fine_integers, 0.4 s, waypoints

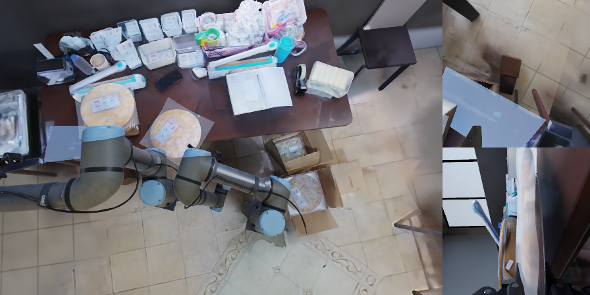R 282 203 26, 50 86 -2, -1 -2 -100, 19. L -29 819 339, 0 -1 -100, -77 64 0, 88. Camera 81 -27 1258, 19 5 -98, 24 -97 0
28203,20281,2601,-15556,4162,-4115,1885,-2929,81870,33851,13265,-28423,64,8756

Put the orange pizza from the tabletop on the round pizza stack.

30902,21237,9384,-15821,2644,-2557,15,-2950,81857,33829,13291,-28409,71,8760
